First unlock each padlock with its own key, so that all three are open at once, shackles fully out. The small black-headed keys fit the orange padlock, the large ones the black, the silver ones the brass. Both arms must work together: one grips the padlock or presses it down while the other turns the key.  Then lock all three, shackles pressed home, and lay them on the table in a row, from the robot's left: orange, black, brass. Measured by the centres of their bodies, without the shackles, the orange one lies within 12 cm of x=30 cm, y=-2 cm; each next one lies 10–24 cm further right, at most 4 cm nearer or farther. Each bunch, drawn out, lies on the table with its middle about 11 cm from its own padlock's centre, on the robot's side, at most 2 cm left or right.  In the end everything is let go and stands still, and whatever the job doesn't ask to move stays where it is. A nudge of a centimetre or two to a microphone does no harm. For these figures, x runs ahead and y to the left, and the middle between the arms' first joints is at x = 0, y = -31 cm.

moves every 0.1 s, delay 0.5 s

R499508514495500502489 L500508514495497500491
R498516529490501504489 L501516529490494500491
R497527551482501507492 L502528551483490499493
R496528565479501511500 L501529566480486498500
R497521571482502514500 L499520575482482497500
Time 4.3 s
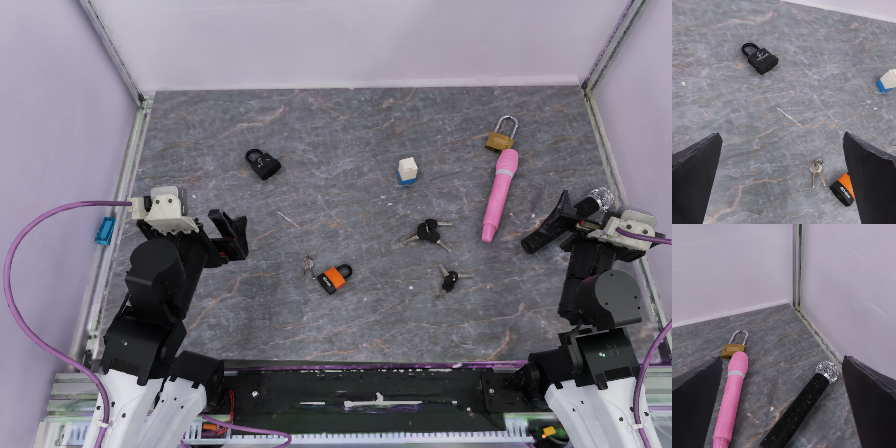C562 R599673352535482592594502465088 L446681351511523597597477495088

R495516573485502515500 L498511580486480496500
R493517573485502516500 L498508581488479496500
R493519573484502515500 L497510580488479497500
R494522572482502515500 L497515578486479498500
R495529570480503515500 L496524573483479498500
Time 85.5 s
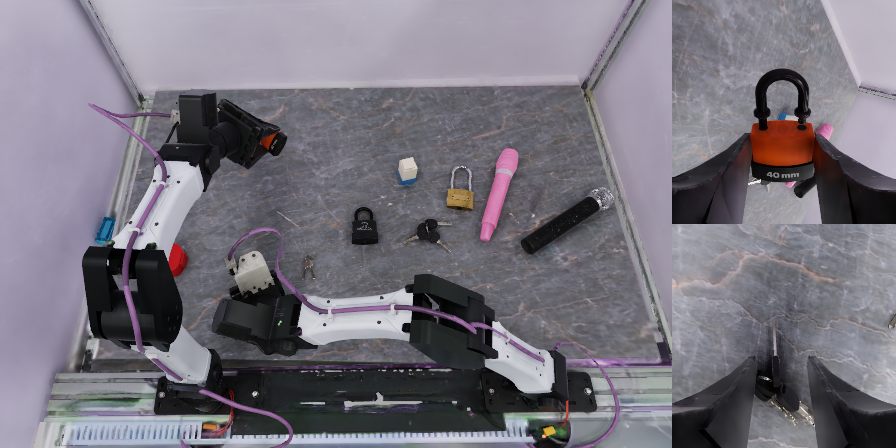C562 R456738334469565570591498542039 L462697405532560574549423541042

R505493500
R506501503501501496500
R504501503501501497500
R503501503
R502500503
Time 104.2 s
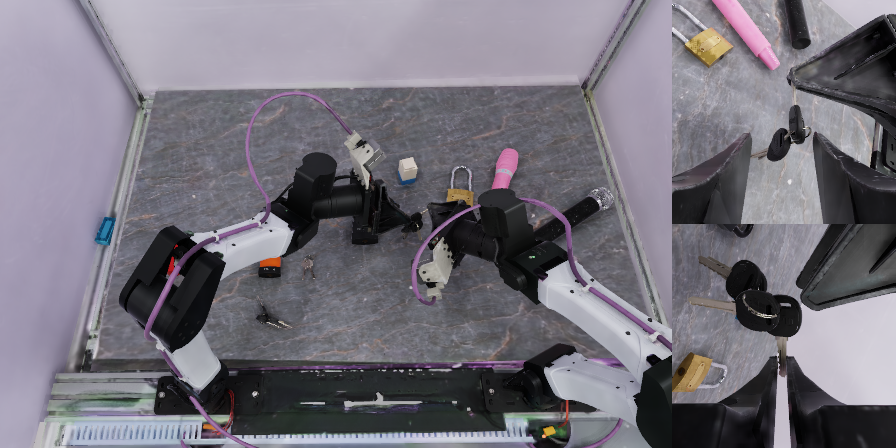C562 R537708366433553552456415530006 L527706366594525525534454418044

L510499498
L508500500499497501500
L507501502499497501500
L507502503
L508501503
L506501503
L504500502
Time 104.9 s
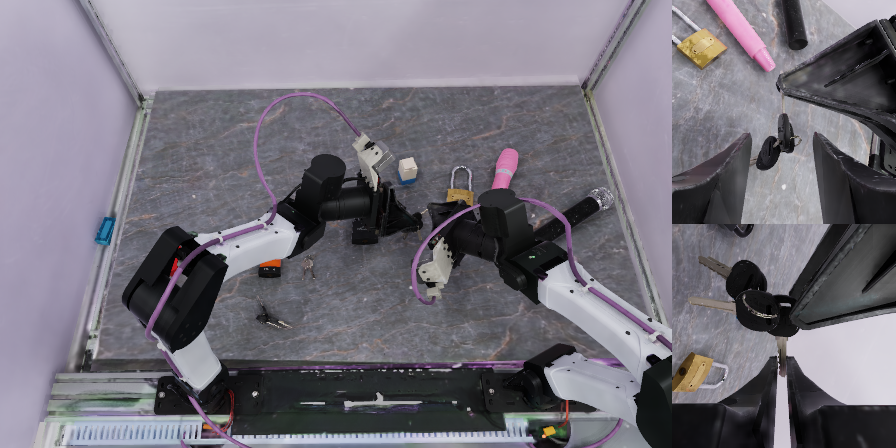C562 R537708366433553552456415531006 L531705365593526525535454418044

L502499501
L501498501
L501498501
hold
hold
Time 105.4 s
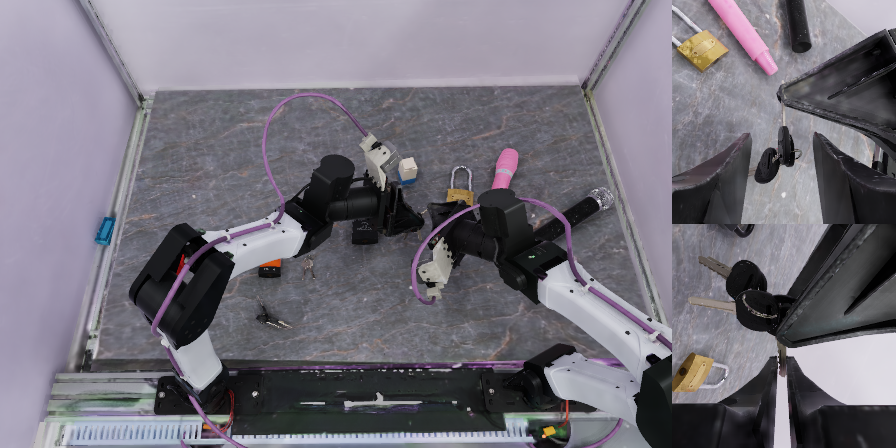C562 R537708366433553552456416531006 L533707366592527527537455419044

hold
hold
L500500500500500499460
L500499500500500499460
L500499500500500499471
L499500501501500500494
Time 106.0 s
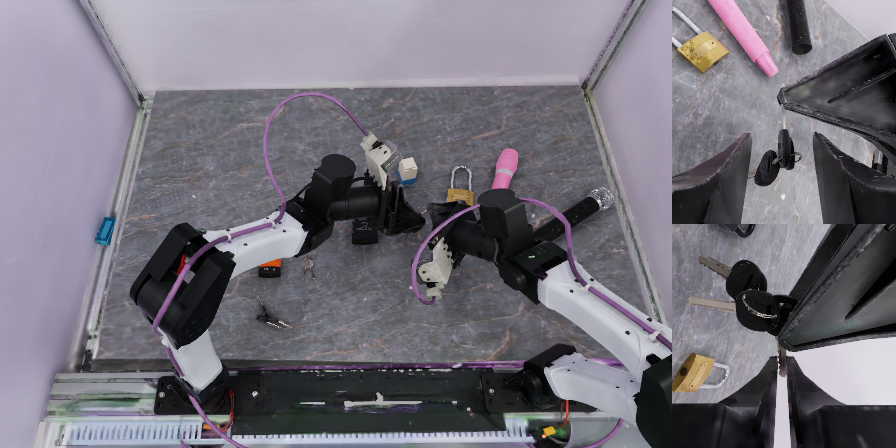C562 R537708366433554552456416531006 L534706366592527527537454419044

L499499501501500500495
L499499501501500500495
hold
hold
hold
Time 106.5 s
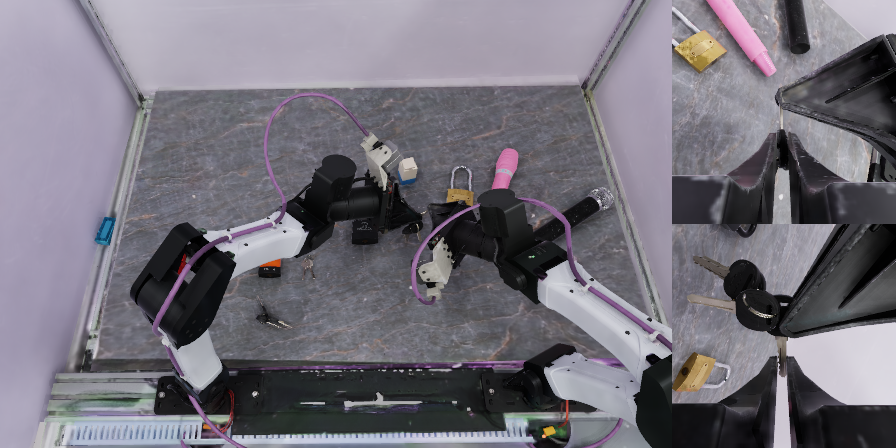C562 R537708366434554552456416531007 L534706365592527527537453420007

hold
hold
R500499500500500500516
R500499500500500500516
R500499500500500500514
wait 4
R501498499
R502497498
R506494495
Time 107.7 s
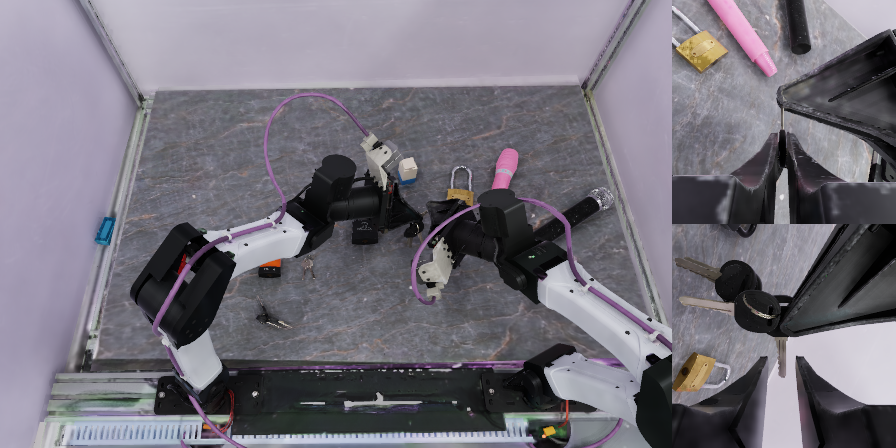C562 R537708366434554552456416531020 L534706366592527527537454419005

R510490492
R516485488501499500509 L485499496
R519483485501499500509 L470500492
R518484484496506502540 L447500483
R514485484492513504540 L430497480
R504491491486522507539 L423493476
R499499497482530509516 L423496473
R495506504479536511508 L431503471498504500496
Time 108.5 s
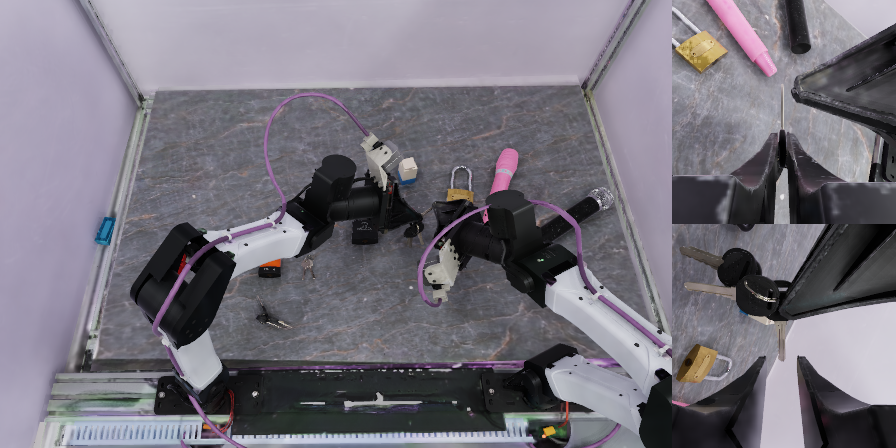C562 R541706364434553553457416532025 L533707365592528526537454419005

R497509510478541511500 L439510470496505501496
R498511514478544511500 L455514472494506502496
R497509515480546512500 L466516473493506502496
R496507514481546512500 L481516476493506502496
R494506513482546513500 L491517479493505502496
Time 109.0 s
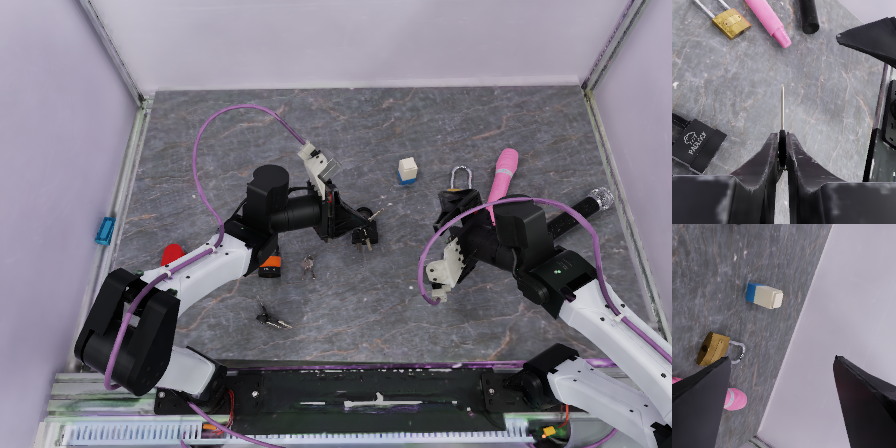C562 R541699359438554557469416545076 L506703361592524532539456419005

R493509513482545512500 L497515483493504501496
R492512510482544512500 L498514486493503501496
R491514509482544511500 L498513488493502501496
R490515508482543511500 L498513489493502501496
R489516507482543510500 L498511491494501501496
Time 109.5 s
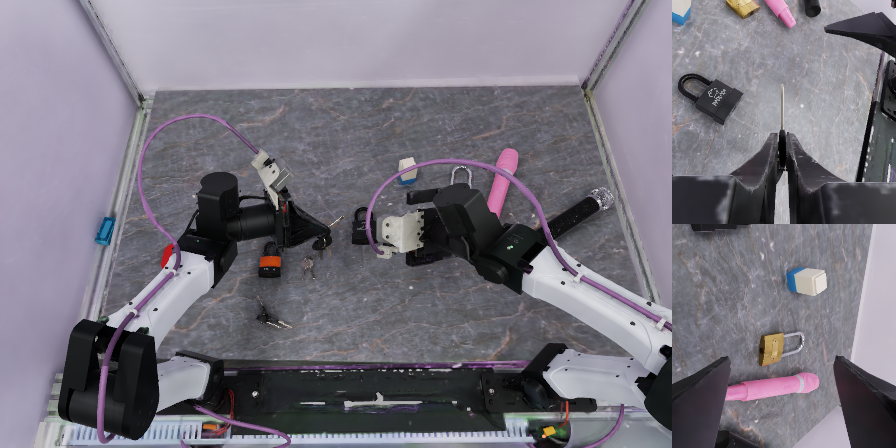C562 R534704364462567564509434574076 L490702356592523530538458418005

R489518505481542510500 L499507494496501500496
R489519504481542509500 L499502498
R490520504480541509500
R491522504480541509500
R490524503479541509500
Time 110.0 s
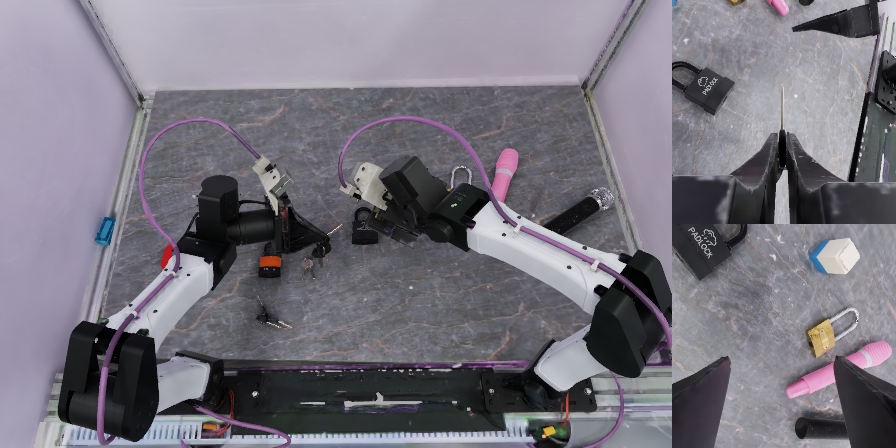C562 R527708370480576561549454574076 L490704354593525527536455418005

R490527503478541509500
R489530502478541509500
R490532500479537507500
R492533497480534506500
R496532495484526504500
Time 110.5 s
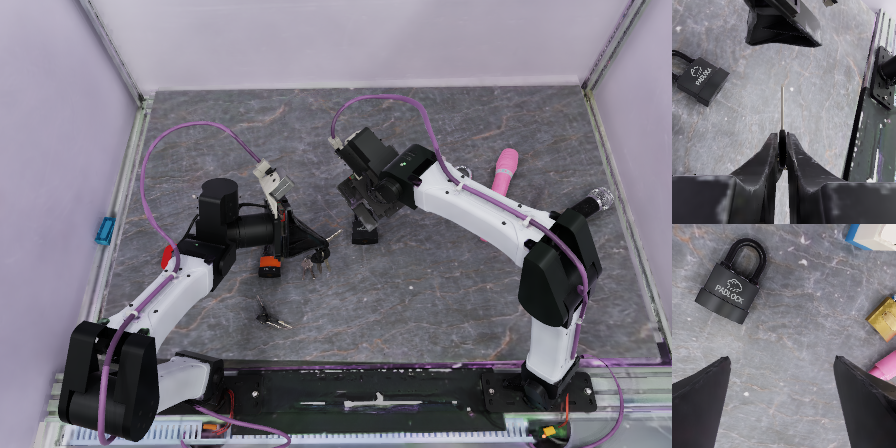C562 R518714374494587549583478551076 L489706353593526526536453419005

R500530494488519502500
R504520494492512500500
R505511496495507499500
R506507497497505498500
R507507498497503497500
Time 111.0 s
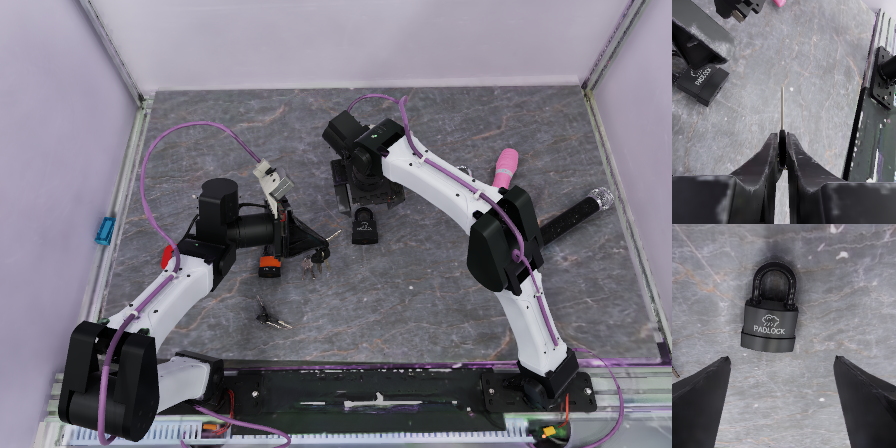C562 R510726379499596529599497514076 L489706353593526526536453419005

R508506498498502497500
R509506498498502497500
R508505498498501497500
R507505498498501497500
R506505497498500497500
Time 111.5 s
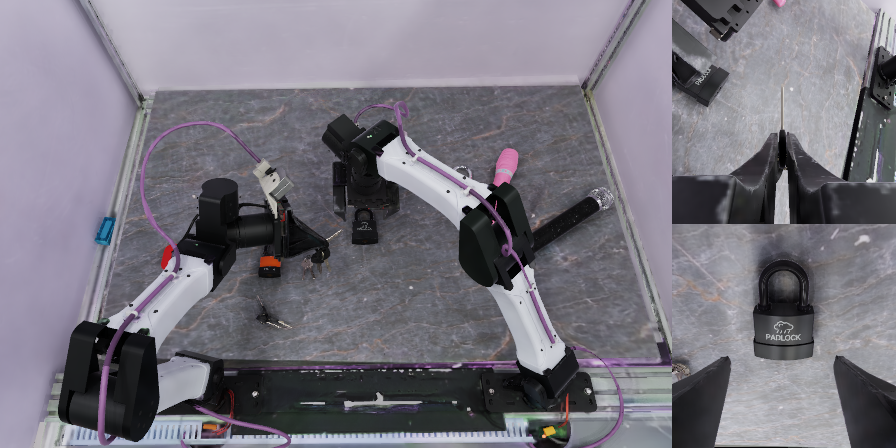C562 R509730378498597523600501502076 L489706353593526526536453419005

R504504497
R503502499
hold
hold
hold
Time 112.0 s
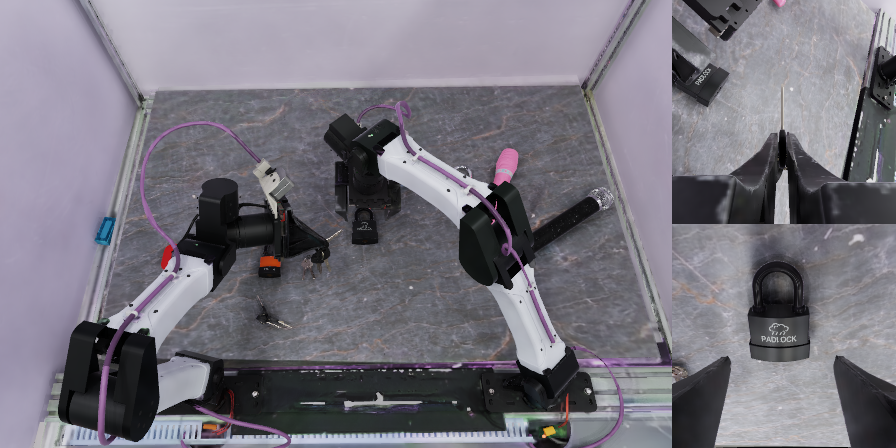C562 R510731378500598522600500500076 L489706353593526526536453419005

R498510501
R495518501501499499500
R493521501
R491521503502498501500
R490517506503498502500
R490513506503498503500
R490511506503499503500
R491510505503499503500
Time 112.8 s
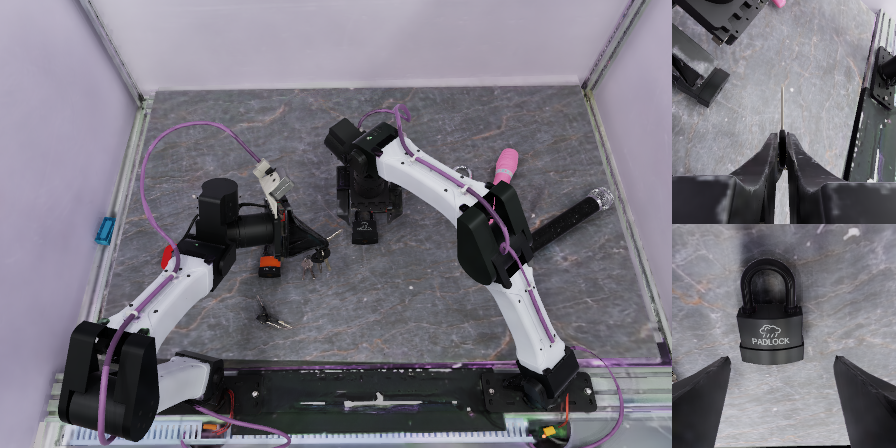C562 R511734376503598519600497500076 L489705353593526526536453419005

R492510505503499502500
R492509504503498502500
R492508504503498502500
R492508504502499502500
R492506504502499502500
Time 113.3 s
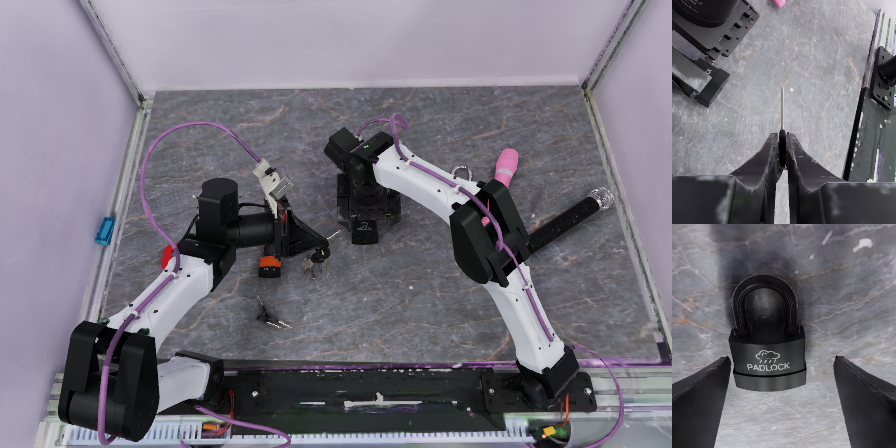C562 R511741377503598519600497500076 L489705353593526526536453419005

R492504504502499502500
R492501504503498502500
R492500504503498502500
R493500503503498502500
R494499502502499502500
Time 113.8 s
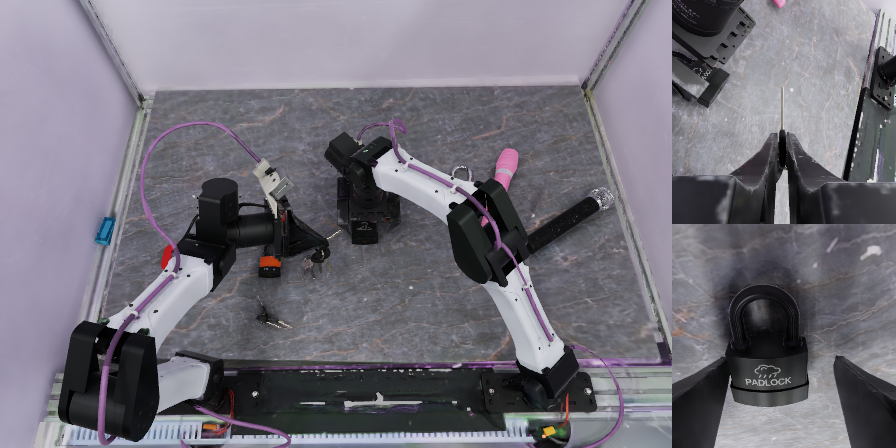C562 R511744377503598519600497500076 L489705353593526526536453419005

R495499501
R496498500
R497498500
R498498500
R499498500
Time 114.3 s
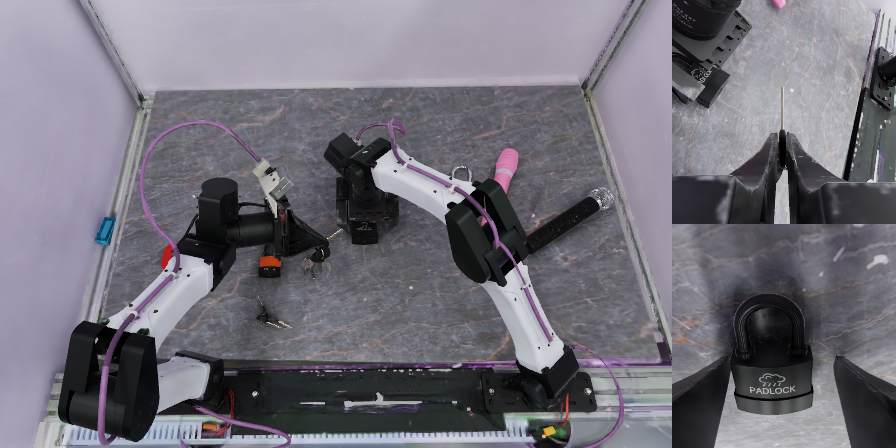C562 R510745378502598520600498500076 L489705353593525526536453419005

hold
hold
hold
hold
hold
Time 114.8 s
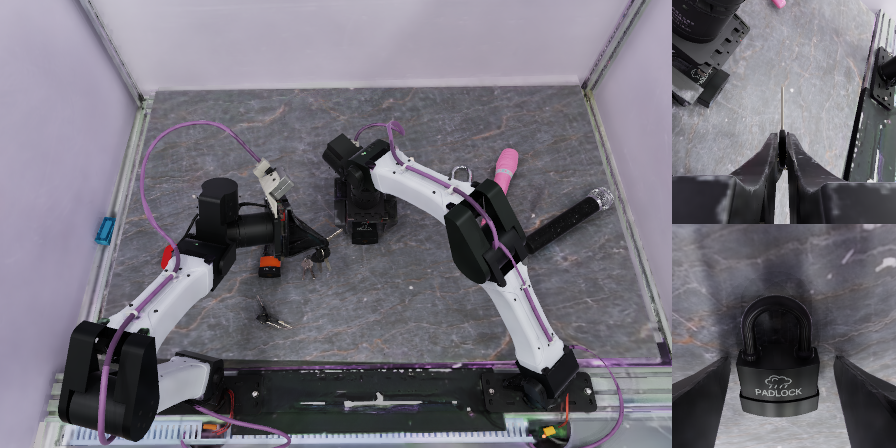C562 R509745378502598521600498501076 L489705353593525526536453419005

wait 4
R500498500500500500463
R499499500500500500463
R499498500500500500473
R500499500500500500487
R500499500500500500487
R500499500500500500487
hold
hold
hold
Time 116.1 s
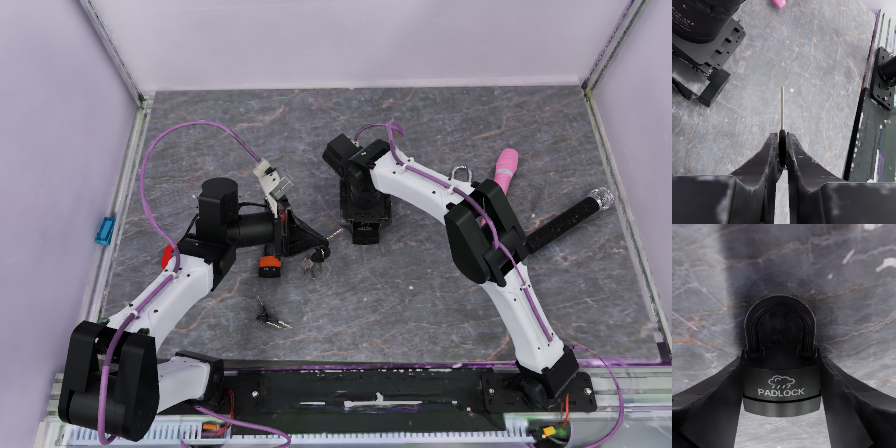C562 R509745378502598520600498501053 L489705353593525526536453419005

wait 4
R499496500 L502502495494498499496
R499492500 L504503490488497497496
R500482500 L508506484478494494496
R500475499 L511509480471492493496
R503460498500502501490 L517513477466491492496
R505449496501504502490 L521514478463490491496
R513441493503512506490 L525512488465489492496
R521434490505520510490 L527512497468489492496
R526436489508527515490 L527511507476491495496
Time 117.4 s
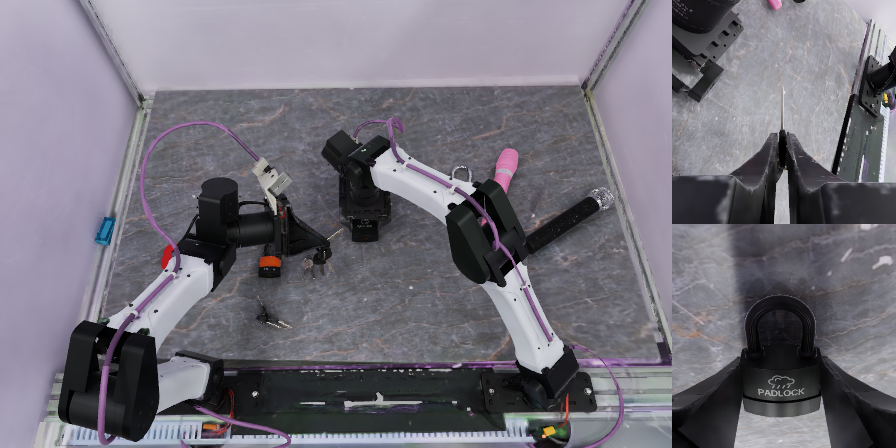C562 R509742378501598521600499501053 L490705352593525527536443426005

R528442489510532518490 L524509513483492497496
R528460492511535520490 L515504511492494498496
R523475497512536521490 L509496509498496498496
R517486500513536521490 L505493506502497498496
R513488502515536522490 L504494503502498498496
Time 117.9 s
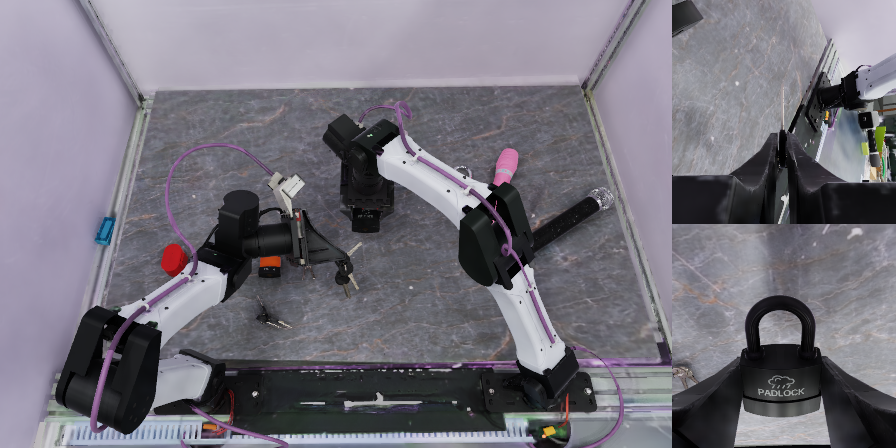C562 R510727377499597523600502494053 L499708347593526524534416457005

R509487505516534521490 L503496502
R507486506516531521490 L503497501
R499486507515526518490 L502499500
R494489505513521515490
R493490508511515511490
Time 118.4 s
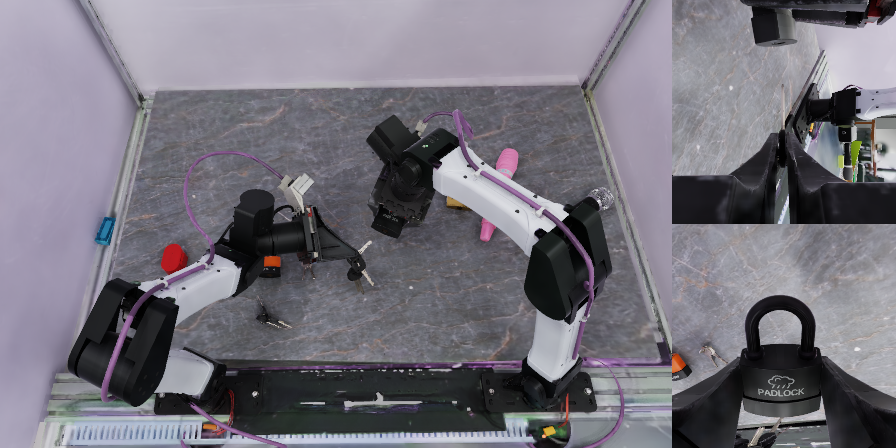C562 R523717368494594533588521456053 L503710349593528525535411470005

R492491508509510509490
R495491509507507507490 L499502499
R497491510507506506490 L499502498
R498492508507505506490 L499502498
R498492508507504505490 L500502498
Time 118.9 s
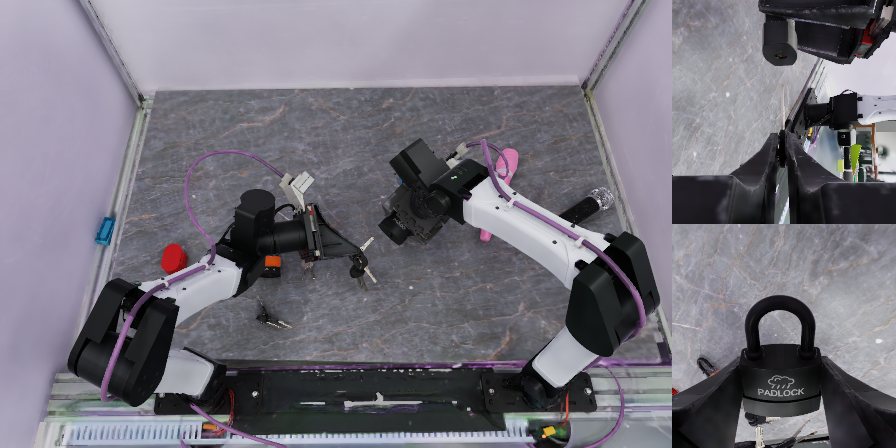C562 R526716365493590544570536439053 L504709350593526527534411469005

R498492507506503505490 L500502498
R497492507505502504490 L499502498
R497495506503501503490 L499502499
R499499503 L499502499
L499502499
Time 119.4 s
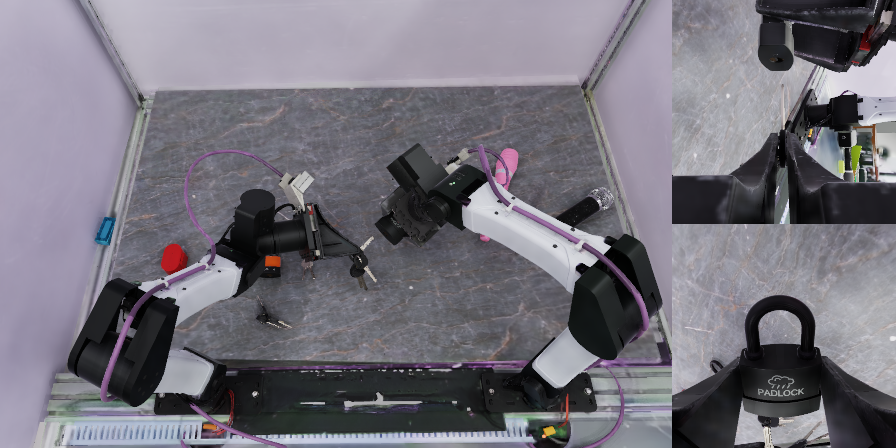C562 R525716365492588546566539436053 L504709350593526527534411468005

R501502499 L499502499
R501502499 L499502499
L499502499
hold
hold
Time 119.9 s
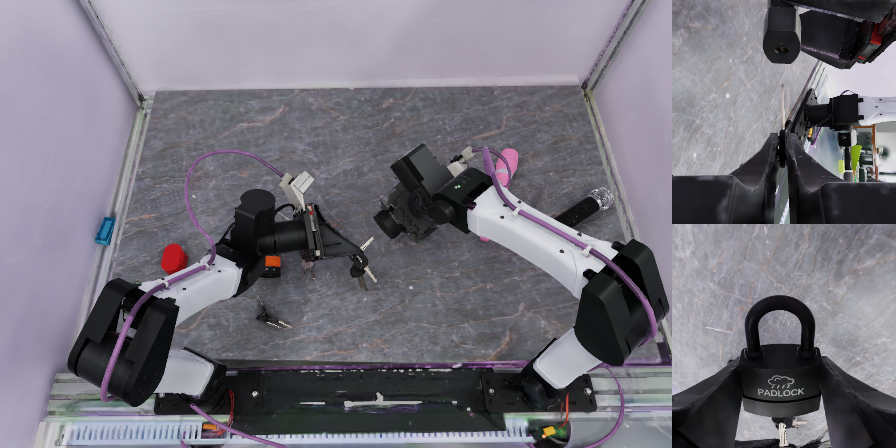C562 R524713367490585551563546437053 L504709350593526527534411468005

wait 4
R497501497499498499490 L500500499502498501496
R495501494 L501500498503497502496
R493501493499497499490 L501500499503497502496
R491501491499496499490 L502498500503498501496
R491501492499496499490 L501499501502498501496
R492501492499496499490
R492501492499496499490
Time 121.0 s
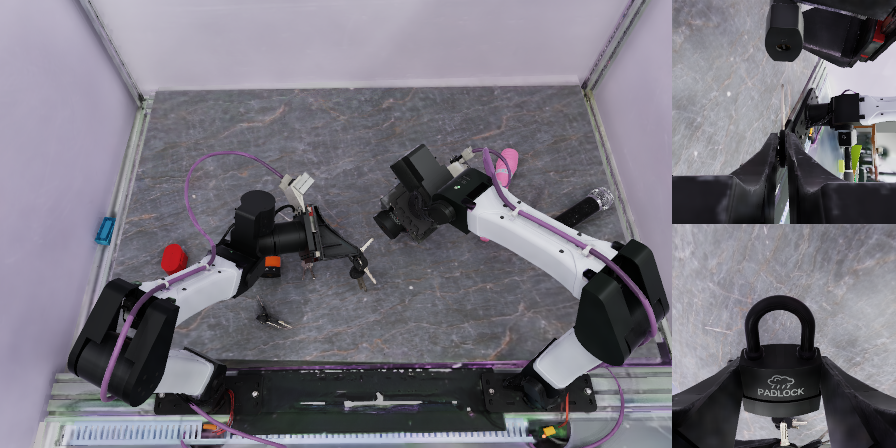C562 R524713367490585551563546437053 L504710350592527527535412469005

R493501493499497499490
R493501493499497499490
R494501494
R496501495
R497501496
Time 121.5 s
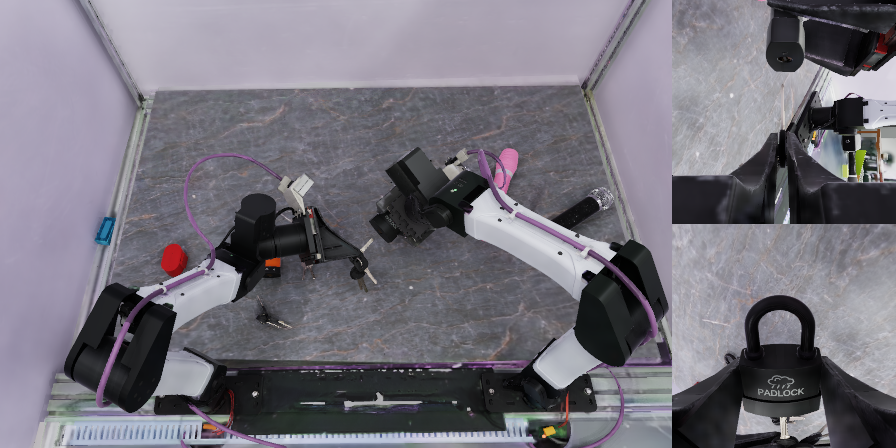C562 R522713365488585551564546439053 L504710349592527530536412468005

R498501497
R498501497
R498501497
R498501498
R499501499
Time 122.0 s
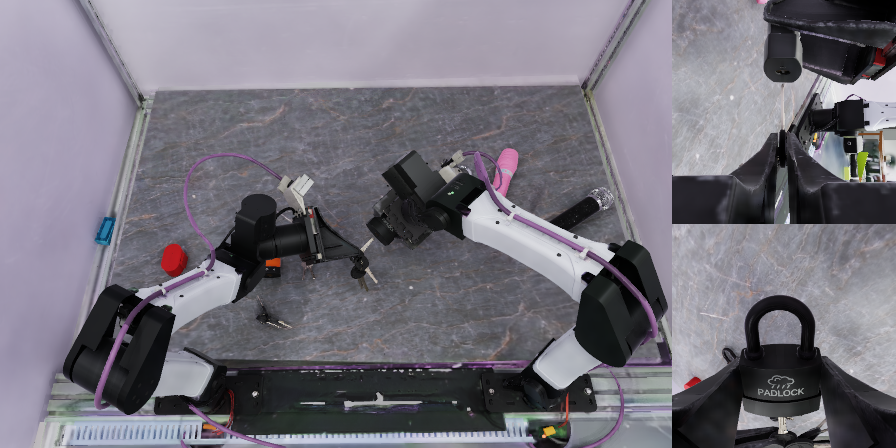C562 R520713364487585551566546440053 L504710350591527531537413468005

hold
hold
hold
R499499502
R498499502
R498498502
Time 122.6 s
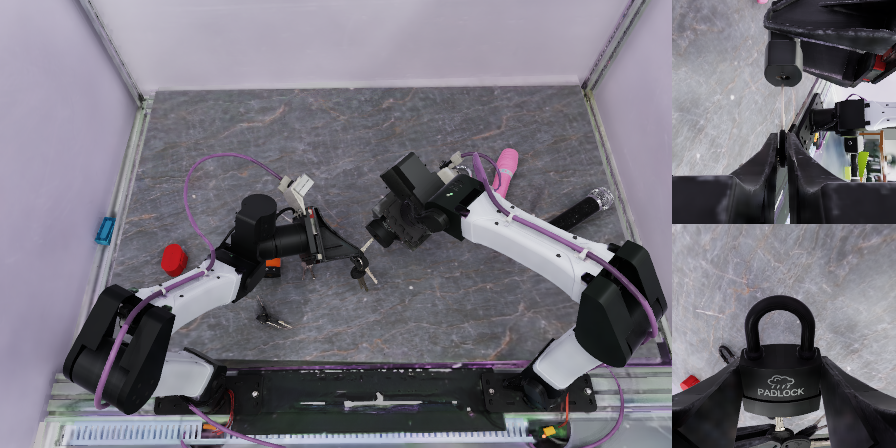C562 R520714363487586550566545440053 L504710350591527531537413468005

R499498501
R499498501
hold
hold
L500500500501500500496
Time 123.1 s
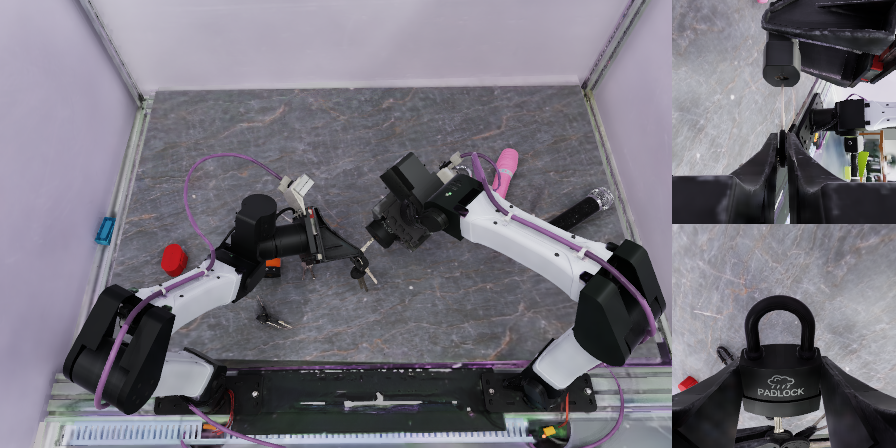C562 R520714363488586549567544440053 L504710350591527530537413468005

R500499500500501501490 L500501500502501500496
hold
R500499500500502502490 L500500501503501501496
hold
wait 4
L500498500499500499496
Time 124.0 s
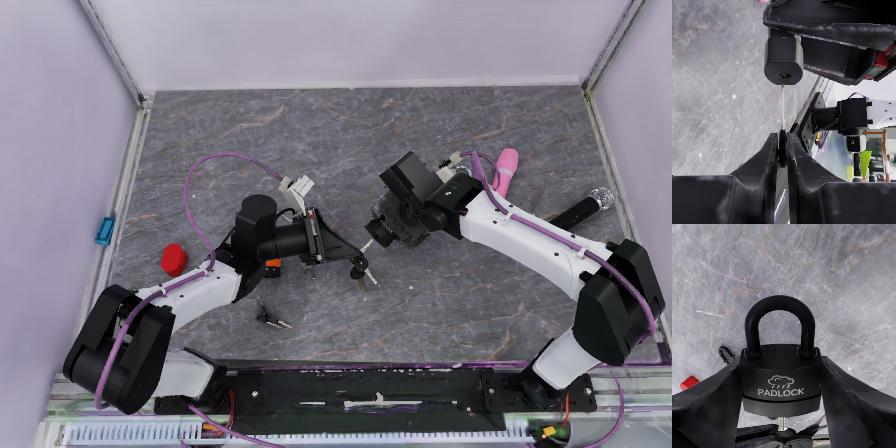C562 R519714363488586550566544440053 L504710349591528530537414466005

L500498500497499499496
R500500500501499500490 L501498500496499498496
L501498500496499498496
L501498500496499498496
L501498500497499499496
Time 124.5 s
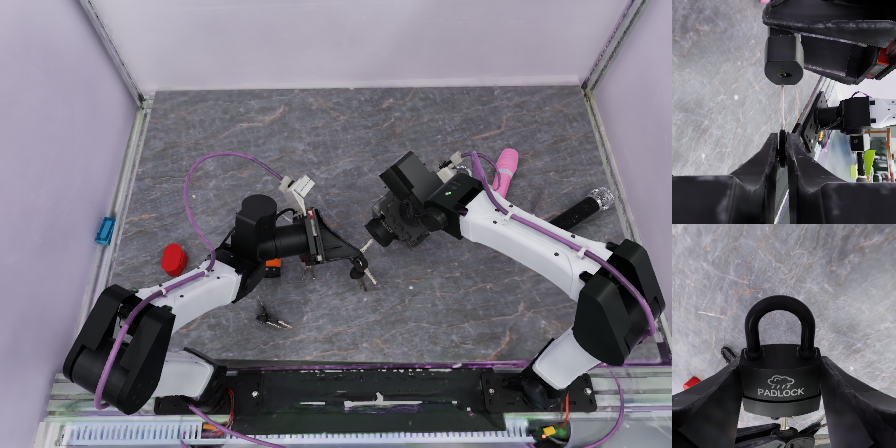C562 R519714363488586550565545439053 L504710349591528530538414465005

hold
hold
hold
hold
hold
